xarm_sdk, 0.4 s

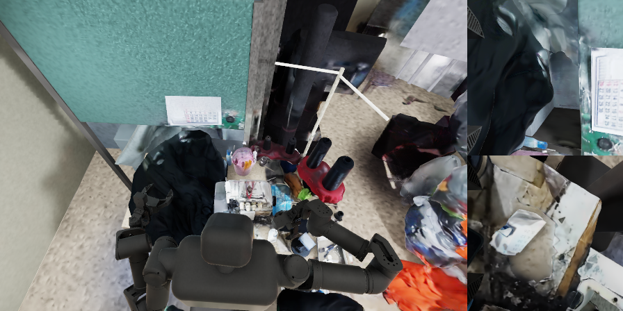R 235 -257 42, -15 21 -97, 86 51 -2, 89. L 373 343 188, 94 -24 -26, -25 -97 0, 94. Camera -129 -23 1232, 56 2 -83, 6 -100 1
right.set_servo_cartesian([235.3, -256.9, 41.8, -178.6, -14.8, 120.2])
right.set_gripper_position(803)
left.set_servo_cartesian([372.6, 342.9, 188.1, -179.6, -75.1, -14.8])
left.set_gripper_position(850)

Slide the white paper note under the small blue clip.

right.set_servo_cartesian([223.0, -242.8, 42.8, -178.6, -16.2, 132.6])
right.set_gripper_position(633)
